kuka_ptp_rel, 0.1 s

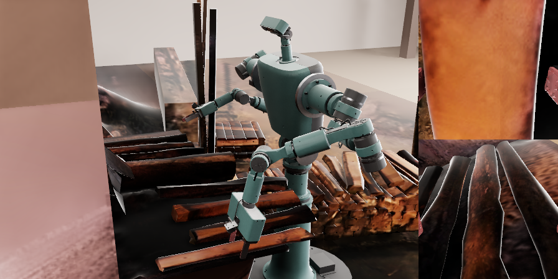R joints 72 -97 73 143 -21 -48 -156, 314 -416 126, 93 0 -37, -11 -95 -29, 86. L joints -37 23 46 -106 -91 54 -37, 449 521 20, 18 -9 -98, 1 -100 10, 77. Camera 961 1676 823, -32 -88 -34, -94 34 0

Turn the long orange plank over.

L: PTP_REL {A1 -2.72, A2 -0.65, A3 -0.88, A4 -0.28, A5 -1.51, A6 3.08, A7 0.79}
L: GRIP(75.8)
